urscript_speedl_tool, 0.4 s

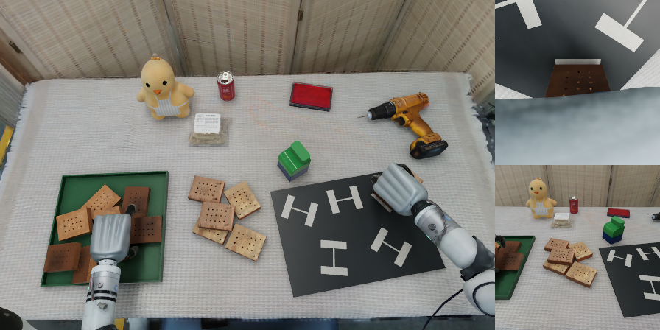R 348 800 291, 21 96 17, -65 0 76, 65, tips -21 85 135, -30 139 150, -37 81 95, -41 87 70, -53 92 57. L -308 845 203, 18 93 32, -6 -32 95, 82, tips 0 76 138, 12 148 148, 23 82 97, 37 84 82, 59 86 88. Camera 902, -2 91 41, 100 2 0

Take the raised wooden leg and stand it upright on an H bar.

speedl(in_tool([0.007, -0.001, 0.018, 0.00, 0.00, 0.00]), a=5) # right
rq_move(205) # right
set_thumb([0.000, 0.000, 0.000]) # right
set_index([0.000, 0.000, 0.000]) # right
set_middle([0.000, 0.000, 0.000]) # right
set_ring([0.000, 0.000, 0.000]) # right
set_little([0.000, 0.000, 0.000]) # right
speedl(in_tool([0.008, -0.002, 0.034, 0.00, 0.00, 0.00]), a=5) # left
rq_move(38) # left
set_thumb([0.000, 0.000, 0.000]) # left
set_index([0.000, 0.000, 0.000]) # left
set_middle([0.000, 0.000, 0.000]) # left
set_ring([0.000, 0.000, 0.000]) # left
set_little([0.000, 0.000, 0.000]) # left
